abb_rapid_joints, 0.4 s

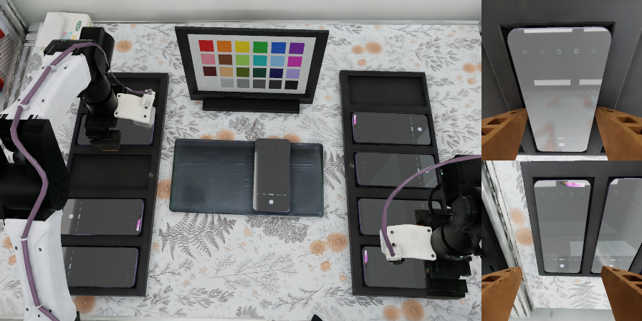R joints -1 69 46 -68 0 -90, 168 -309 92, -3 0 -100, 100 -2 -3, 87. L joints -2 134 111 -66 -1 89, 457 295 32, 1 0 -100, -100 0 -1, 75. Camera -6 -3 863, 42 3 -91, 2 -100 -2
T_ROB_R: MoveAbsJ [-0.6,68.8,45.7,-68.3,-0.2,-90.1], vmax, fine, tool0;
T_ROB_R: g_MoveTo 87.5;
T_ROB_L: MoveAbsJ [-1.9,134.4,111.1,-65.8,-0.8,89.2], vmax, fine, tool0;
T_ROB_L: g_MoveTo 75.2;

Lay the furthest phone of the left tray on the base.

T_ROB_R: g_MoveTo 88.8;
T_ROB_L: MoveAbsJ [-1.9,129.7,110.8,-65.8,-0.9,89.2], vmax, fine, tool0;
T_ROB_L: g_MoveTo 62.9;
